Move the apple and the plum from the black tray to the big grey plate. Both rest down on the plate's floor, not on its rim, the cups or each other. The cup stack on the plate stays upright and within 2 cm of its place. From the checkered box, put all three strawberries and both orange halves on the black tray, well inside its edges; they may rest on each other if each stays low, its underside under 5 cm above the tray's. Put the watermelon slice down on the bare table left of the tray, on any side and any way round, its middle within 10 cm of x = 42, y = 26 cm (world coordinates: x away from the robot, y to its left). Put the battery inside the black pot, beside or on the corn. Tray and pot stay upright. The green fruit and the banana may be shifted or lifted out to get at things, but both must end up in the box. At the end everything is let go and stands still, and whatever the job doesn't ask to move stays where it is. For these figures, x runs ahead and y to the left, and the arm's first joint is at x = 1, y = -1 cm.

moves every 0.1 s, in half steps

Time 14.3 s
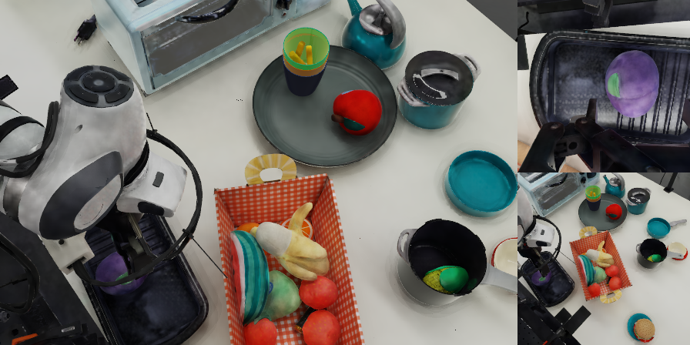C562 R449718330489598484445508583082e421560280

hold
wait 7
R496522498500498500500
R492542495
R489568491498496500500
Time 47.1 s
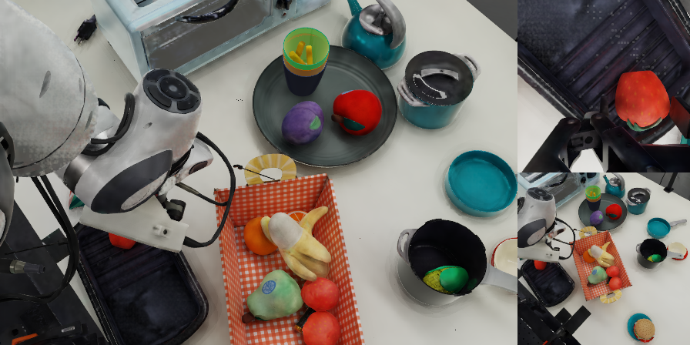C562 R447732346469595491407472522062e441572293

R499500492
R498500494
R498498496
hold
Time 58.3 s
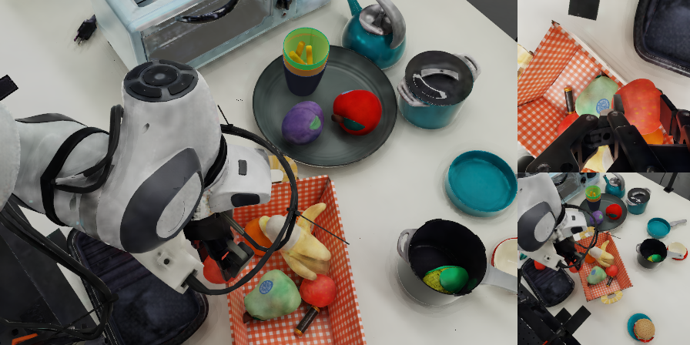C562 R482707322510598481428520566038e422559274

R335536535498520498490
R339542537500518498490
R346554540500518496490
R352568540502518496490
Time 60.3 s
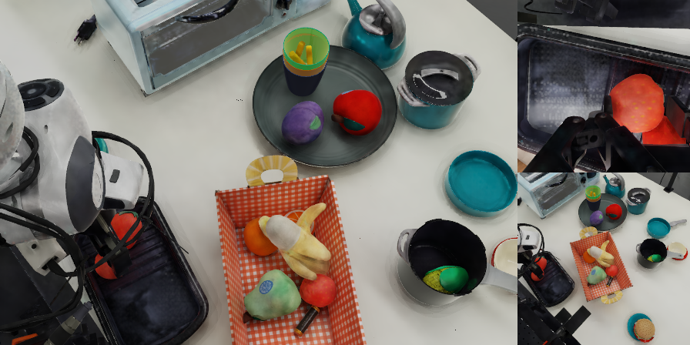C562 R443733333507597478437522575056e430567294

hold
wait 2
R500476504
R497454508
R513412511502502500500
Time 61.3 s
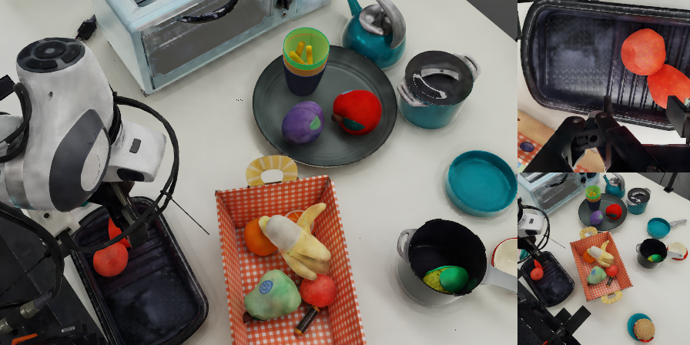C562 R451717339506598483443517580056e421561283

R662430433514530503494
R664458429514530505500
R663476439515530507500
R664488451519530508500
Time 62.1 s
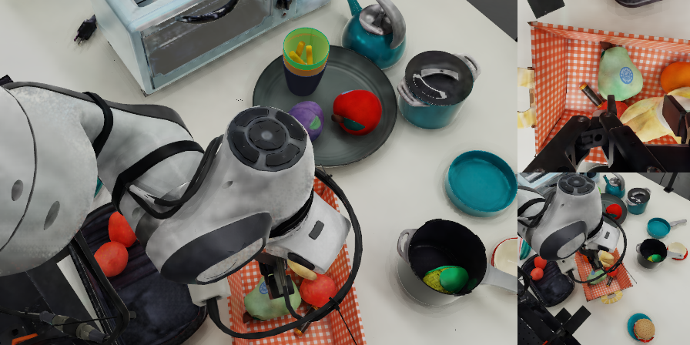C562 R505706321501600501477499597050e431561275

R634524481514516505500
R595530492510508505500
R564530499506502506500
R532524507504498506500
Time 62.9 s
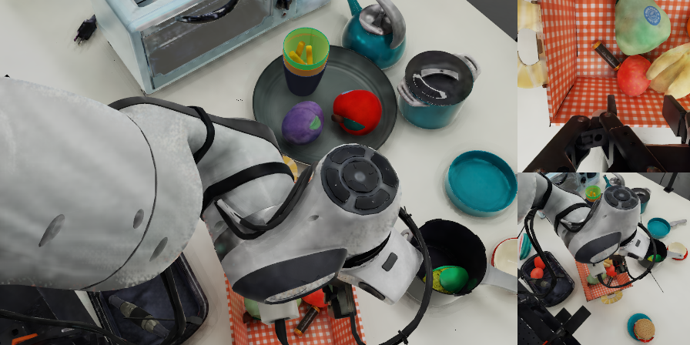C562 R522711318501600505484496599050e443567277

R494500504504496504500
R494500502504498504500
R494500502
R494500500
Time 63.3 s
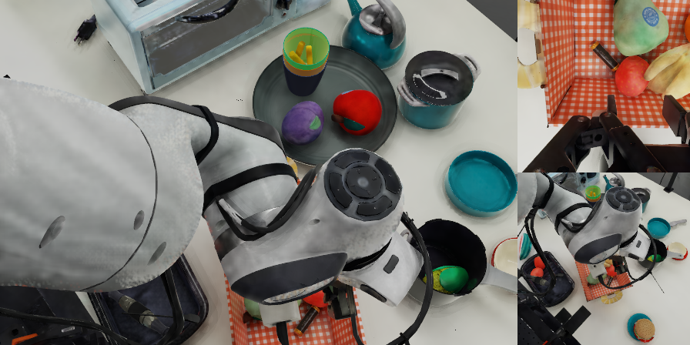C562 R522711318500600506483494598050e443567277

R496500502
hold
hold
hold
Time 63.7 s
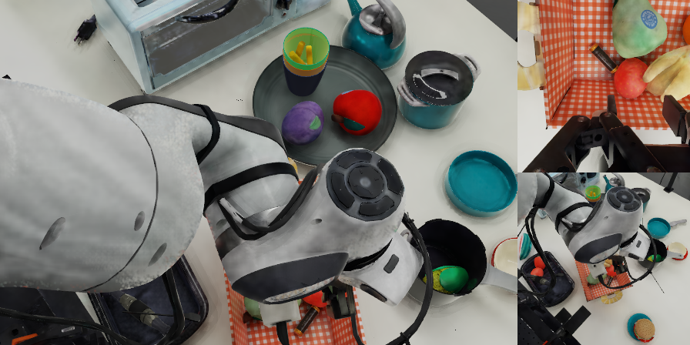C562 R522711319499600506483494598050e444567277

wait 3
R502522498502500502500
R502546498504500502500
R502578500506500502500
R506600502506500502500
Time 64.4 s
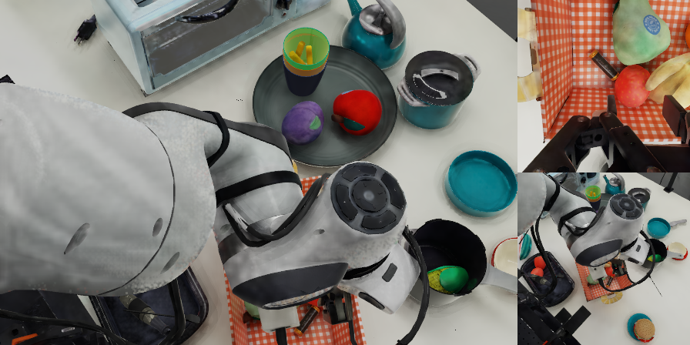C562 R520716318496600508483492598050e447570278

R509600507
R513590509
R515568511
R515548511502500494500
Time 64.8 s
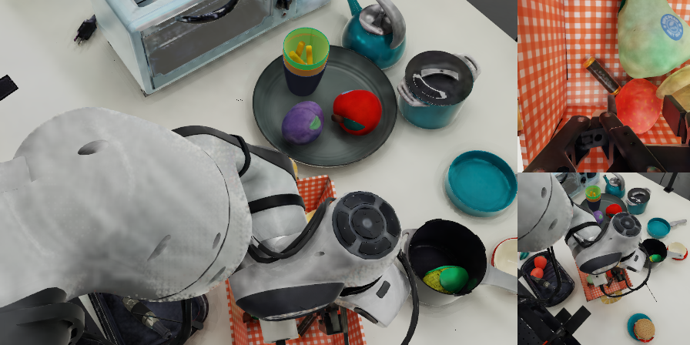C562 R520728319494599509484490598050e455576280

R513528509503500492500
R511516507503500492500
R510508505502498494500
R508504505500498494500
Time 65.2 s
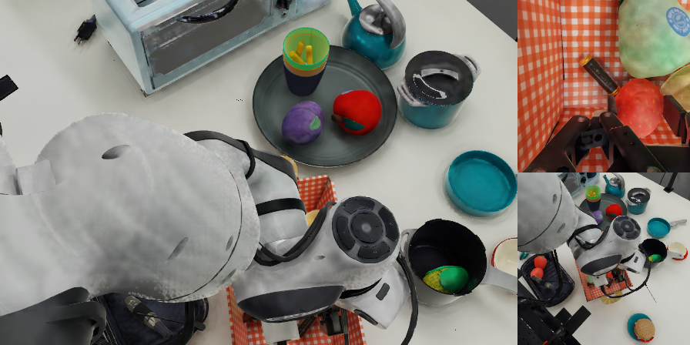C562 R521731319494599509484490598050e457578281

R508502505500498494460
R506502504500500494460
R506502502500500494460
R504500500500500496463
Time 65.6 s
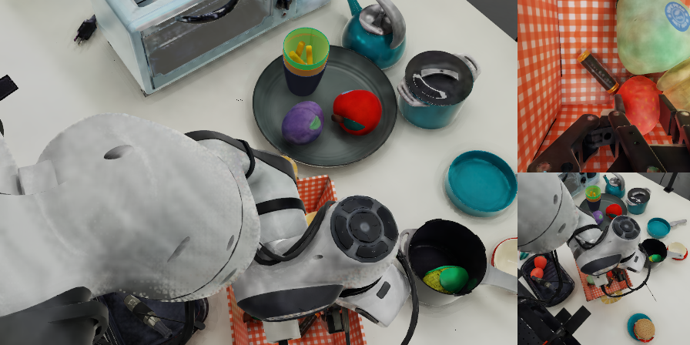C562 R522731320496599510483490598037e457578281

R500500498500500498463
R498498498500500498463
R498484496
R498472494
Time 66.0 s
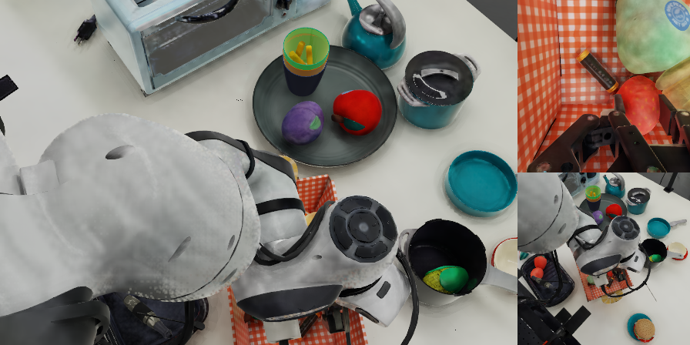C562 R522731320497599510483490598037e457578281

R499442492
R499414488
R495384486
R485366481
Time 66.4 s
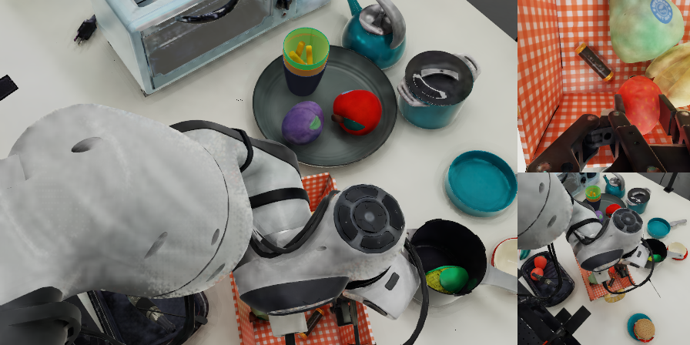C562 R525723321499599511483489598037e453574280

R480378476
R476396476496500506490
R472434476496500506490
R472464476496502506490
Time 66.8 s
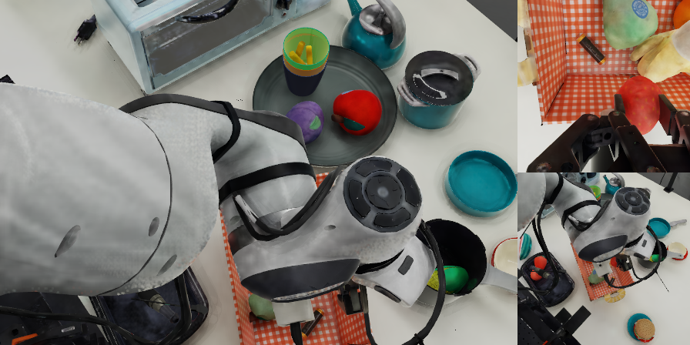C562 R525709321499599512482488598037e445568277

R474484476494502506490
R476492476494502506490
R480492478496502506490
R482490480496502506490
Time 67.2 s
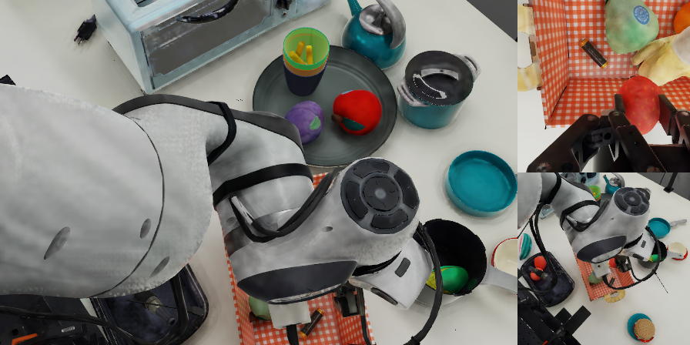C562 R524709320498599511482488598037e444567276

R483488485496502504490
R489488489
R492490495
R494494500
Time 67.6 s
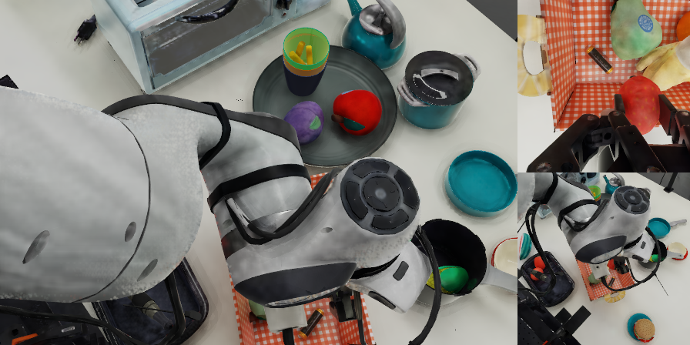C562 R522707318497599510483490598037e442566275

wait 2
R502504500
R504504500
R506504500
R504504502
R504504502
R504504502
R504504502
R485494507
R467486509500498500490
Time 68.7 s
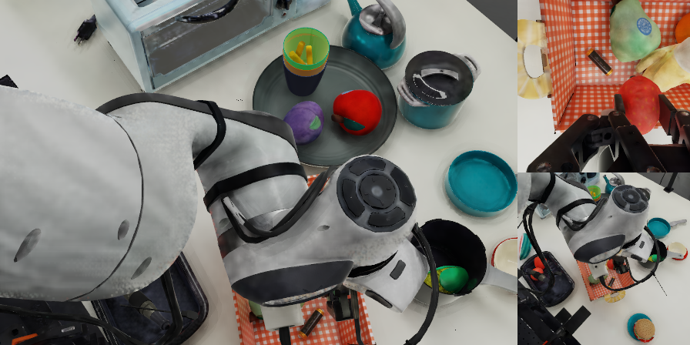C562 R521707318497599510483490598037e441566275

R424482518498490502490
R386476523498482504490
R347476530496474506490
R325474532495468508490
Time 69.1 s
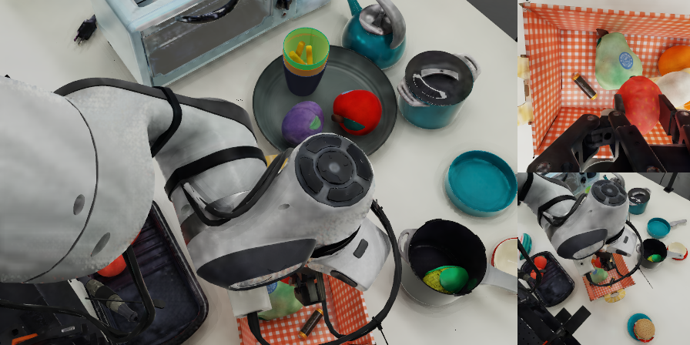C562 R510707322494600508477491597037e437564275

R313480529493464507490
R311484525493464507490
R316500523493462507490
R322514522495462508490
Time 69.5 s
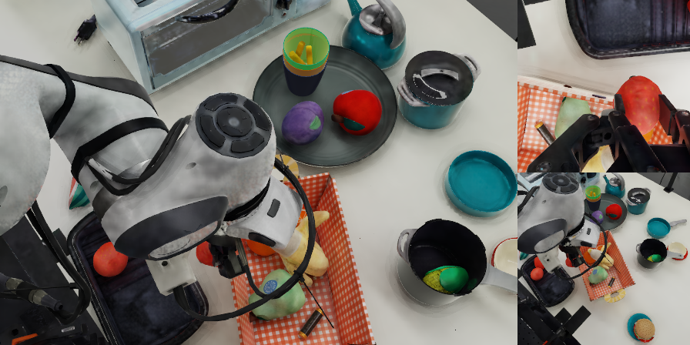C562 R480707329487599502458493590037e425559275

R338548519495462510490
R356578519497464510490
R400602516500470506490
R437620515502478504490
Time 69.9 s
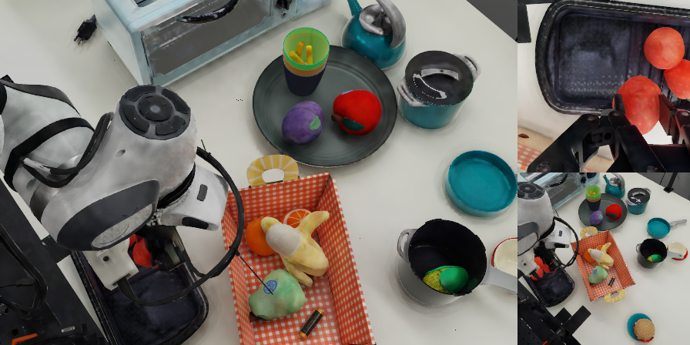C562 R459717331483598495443494582037e424560279

R471610512504486502490
R491596509504492502490
R503570510504494500490
R513550515504496500490
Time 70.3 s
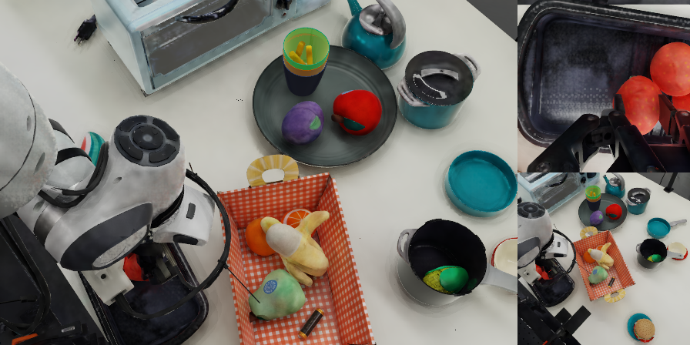C562 R454729330482598494440494580036e433565287

R517528517
R517514517
R515508515504496496517
R513504513504496496517
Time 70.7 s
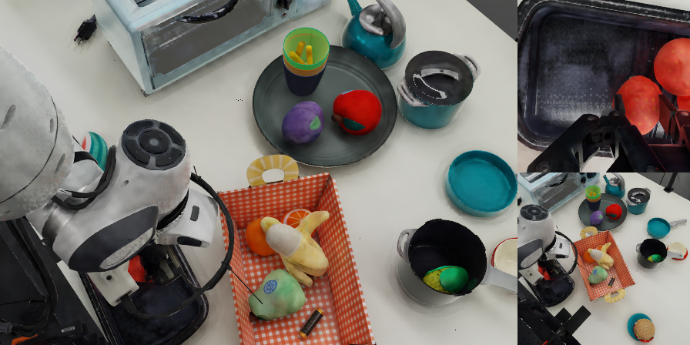C562 R455732331481598494440493580040e436568289

R513504513504496496517
R509504511504498498510
R507504507
R504502502
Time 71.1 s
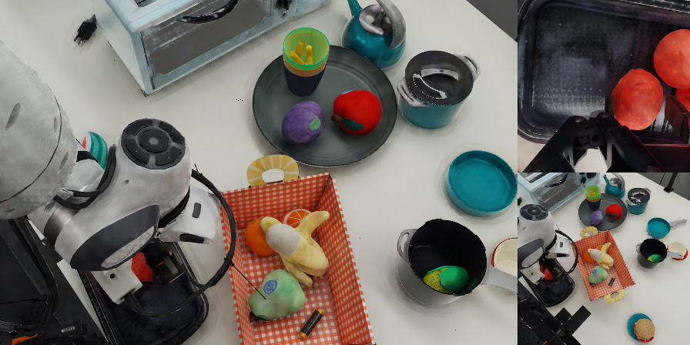C562 R456733332483598495439493579053e437568289

hold
hold
hold
hold
R504476500
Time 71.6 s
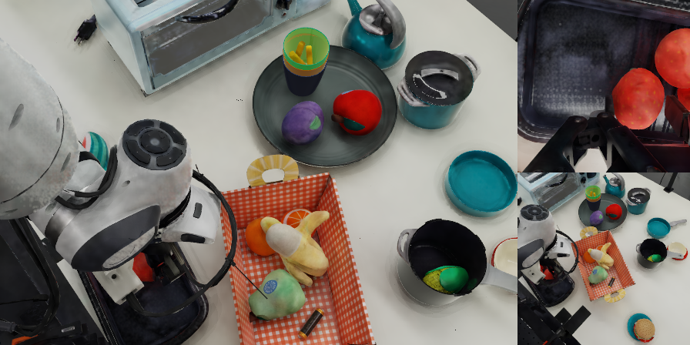C562 R456733332483598496439493579053e437568290

R508454501
R524410498500498500500
R535372495
R570356480502490500500
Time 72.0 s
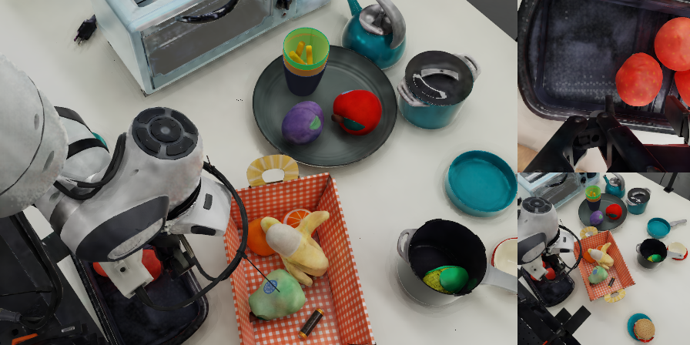C562 R462725333483599497438492578053e433565285

R597354466504484498500
R627390444504480496468
R644428431504480496468
R653472424502478498472
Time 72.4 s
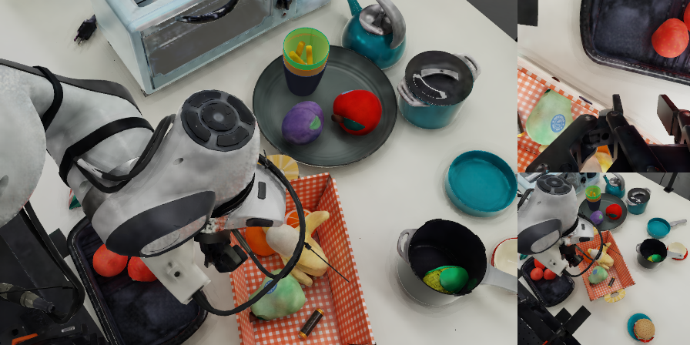C562 R479709329487599500432491573040e425560276

R655504422500476498482
R654524426500476500492
R656536432500476500500
R641538445500480502500
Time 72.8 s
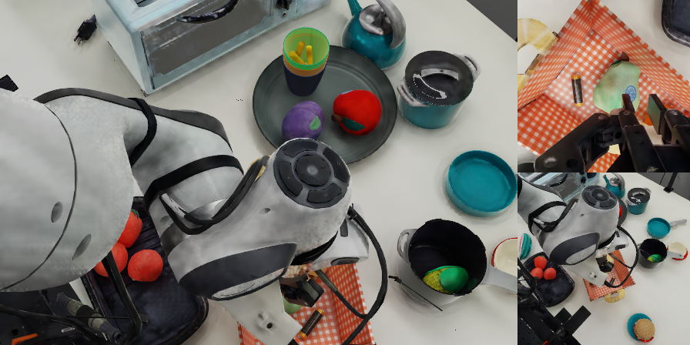C562 R502709317490600502425492565022e434562274

R626536454500482502500
R591528469498488504500
R564520481498492504500
R533510493496494506500
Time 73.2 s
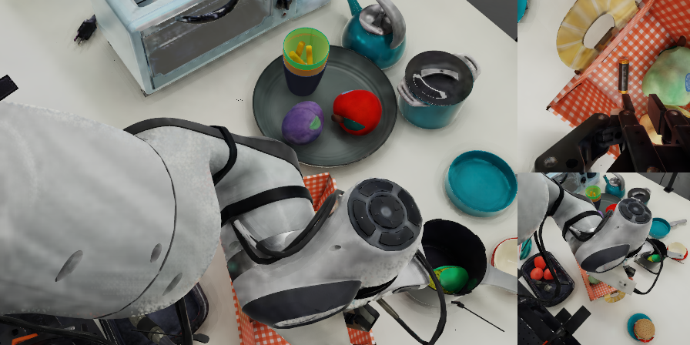C562 R520714310492600503421492560022e446568275

R512504497496496506500
R500498498496496506500
R496496498496496504500
R494496496496498504500
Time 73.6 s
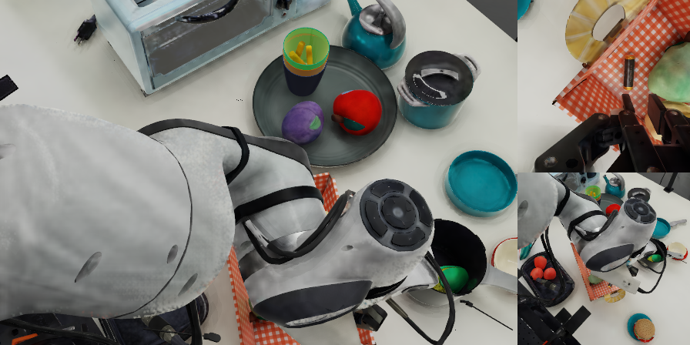C562 R522715310491600502420491560022e447569276

R492496495496498504500
R494498498
R496498498
hold
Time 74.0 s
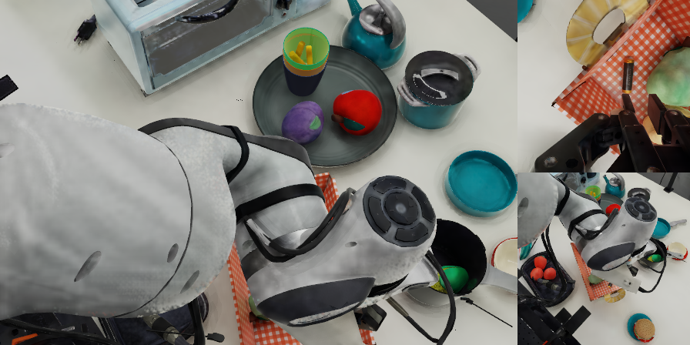C562 R521714310490599501419491558022e447569276

hold
hold
hold
R498518502
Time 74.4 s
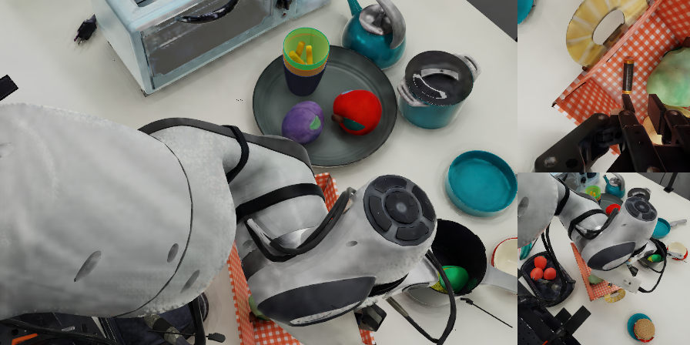C562 R521714309490599501420491559022e448570276

R498536502
R496562502504502500500
R498584504506502498500
R499598508506502496500
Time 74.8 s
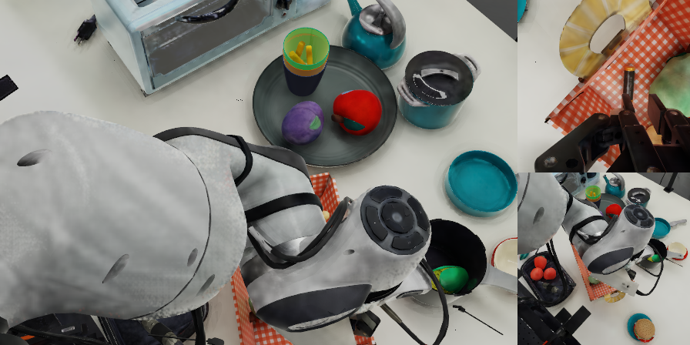C562 R520721309488599500420490560022e451572277

R499602510506502496500
R499586512506500496500
R503568514506500496500
R507548515506500496500
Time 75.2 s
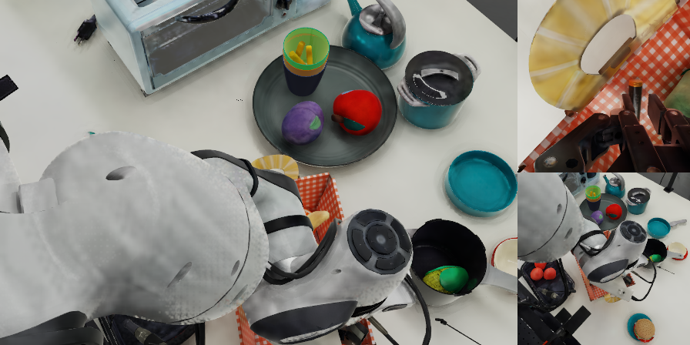C562 R518733309488599500420490560022e457578279

R511536513506500496500
R511524513506500494500
R509518511506502494500
R507514509506502494500
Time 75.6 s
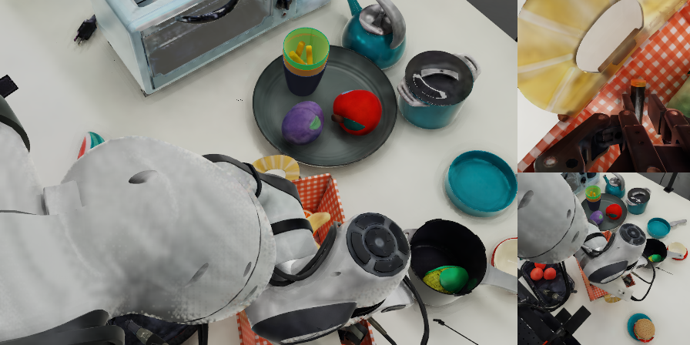C562 R518736309488599500420490560022e459580280

R507510507506502496500
R507508507506500496478
R507506507506500496478
R506506506506500496481
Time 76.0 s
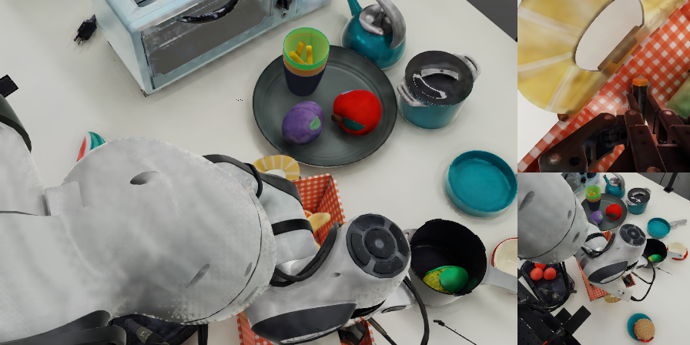C562 R518736310488599501421490560013e459580280

R506506504504500496487
R504508504504498496487
R504508504504498496487
R504492502
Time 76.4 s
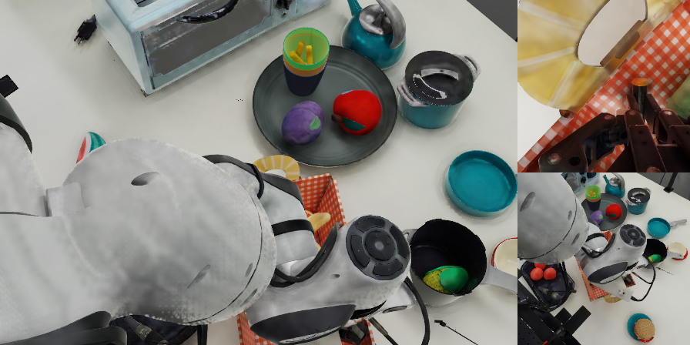C562 R519736310489599502421490560013e459580280

R502476500
R502440498
R504406496
R502368496
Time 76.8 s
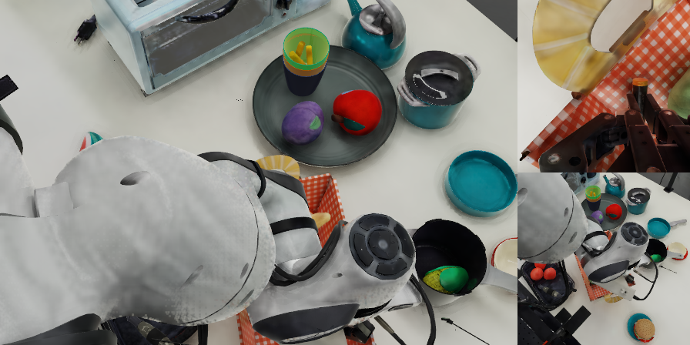C562 R521733310491600503420491560013e459579279

R494342494
R487352491
R481374490
R473418488
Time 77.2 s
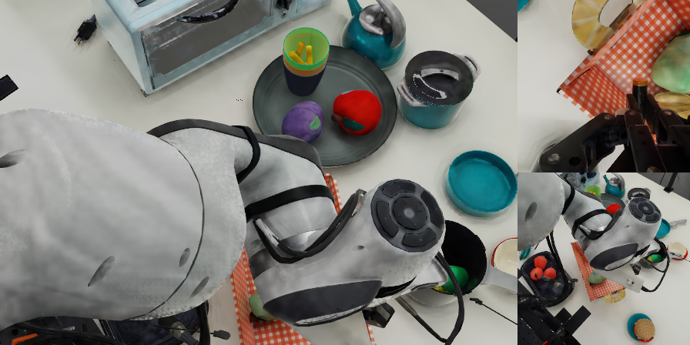C562 R525713311492600504420491559013e449570275

R469456485498500506490
R469480485498500506490
R473488488498500506490
R477488488498500506490
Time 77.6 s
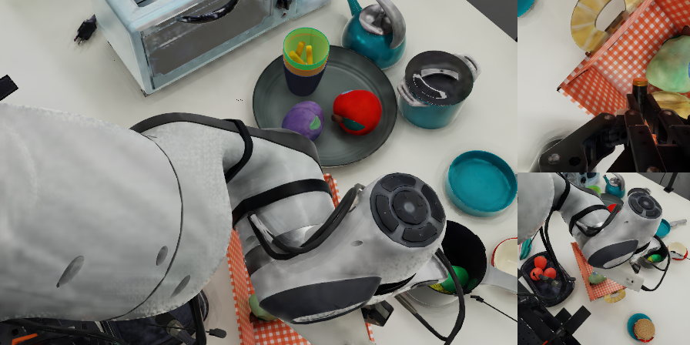C562 R523711311491600504420491559013e446568274

R479486490
R483484491
R487486493
R492488495
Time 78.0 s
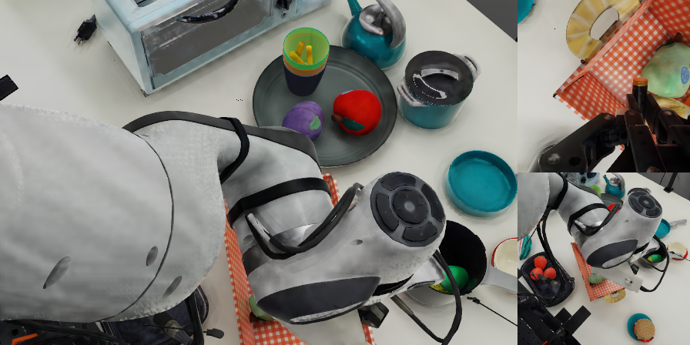C562 R521709310489599503420489559013e445567274

R496494498
hold
hold
R502504500
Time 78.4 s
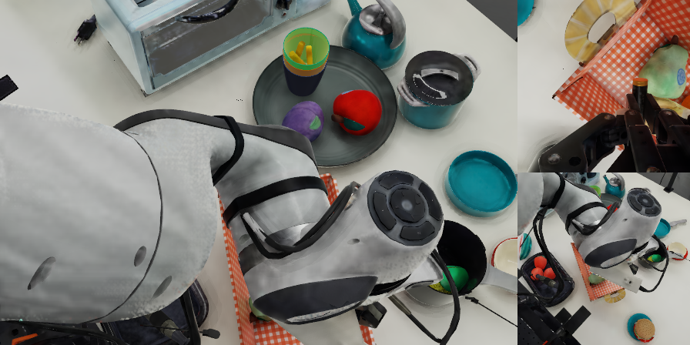C562 R520708310489599503420489559013e444567274

R504504500
R504504500
R504504500
R504504500
R504504502
R504504502
R504504502
R519494510
R537486515502500498490
R576484532508500499490
R605486545514502497490
R638496557520500498490
